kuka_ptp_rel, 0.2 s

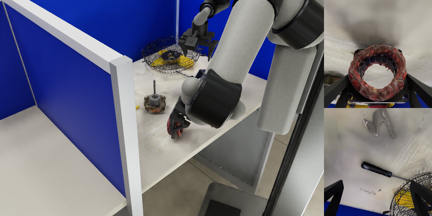R joints -55 72 -75 -141 -7 57 -58, 307 -170 172, 0 0 -100, 100 4 0, 89. L joints -33 63 -86 -134 -93 0 -67, 276 98 62, 39 5 -92, -11 99 1, 70. Camera 0 807 715, 33 -71 -62, -91 -42 0

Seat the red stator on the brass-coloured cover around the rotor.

L: PTP_REL {A1 -1.97, A2 -1.33, A3 2.45, A4 -0.51, A5 11.13, A6 2.57, A7 -3.99}
L: GRIP(28.9)
